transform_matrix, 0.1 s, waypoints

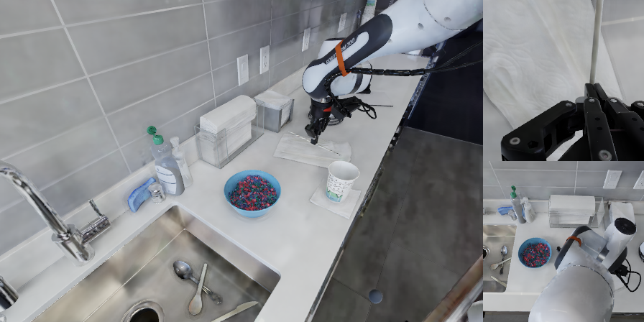R 634 -89 81, 1 3 -100, -19 98 2, 4. Camera 156 507 584, 67 -39 -63, -53 -85 -4
matrix: -0.982 -0.188 0.007 0.634 -0.187 0.982 0.026 -0.089 -0.012 0.024 -1.000 0.081; gripper: 0.004

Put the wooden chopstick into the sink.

matrix: -0.988 -0.155 0.004 0.628 -0.155 0.988 0.000 -0.033 -0.004 -0.001 -1.000 0.100; gripper: 0.000
